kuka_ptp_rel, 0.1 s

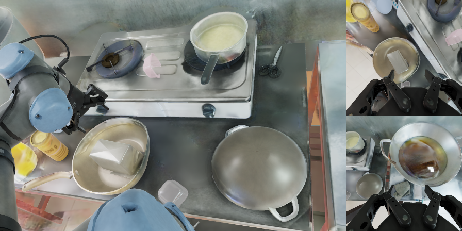R joints -72 -55 -112 -77 81 14, 377 -366 426, 46 -2 -89, 1 -100 3, 87. L joints -43 -70 -122 -70 83 -7, 374 467 251, 18 1 -98, 79 -60 13, 88. Camera 11 -23 843, 51 34 -79, 20 -94 -27

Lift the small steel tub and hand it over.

L: PTP_REL {A1 0.38, A2 -1.74, A3 -1.12, A4 1.48, A5 1.19, A6 -4.90}
